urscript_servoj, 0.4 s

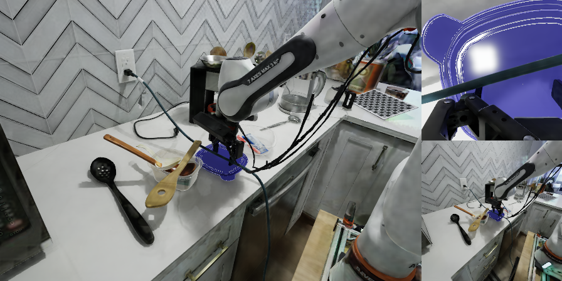R joints -5 -1 -4 -138 1 138 93, 488 -74 12, 1 1 -100, 97 -24 1, 80. Camera 162 513 496, 47 -71 -52, -81 -58 7
servoj([-0.0859, -0.0133, -0.0679, -2.4020, 0.0251, 2.4149, 1.6254])
rq_move(24)

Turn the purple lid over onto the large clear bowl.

servoj([-0.0985, -0.2170, -0.0750, -2.6589, -0.0123, 2.4557, 1.6309])
rq_move(23)
